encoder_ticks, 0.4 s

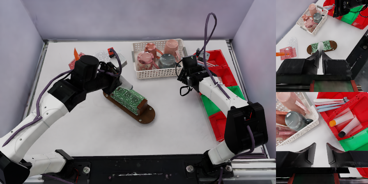R joints 16 89 63 -24 24 36, 390 -245 126, 67 -23 -70, -43 -90 -12, 38. L joints -36 69 69 -29 11 9, 282 71 274, 58 -65 -48, -76 -64 -5, 10. Camera -173 2 946, 52 -1 -86, -1 -100 0
2229,3061,2764,1771,2323,2455,38,1644,2836,2830,1721,2174,2155,10

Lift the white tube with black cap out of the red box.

2122,3088,2874,1541,2210,2634,37,1646,2887,2821,1712,2159,2171,0
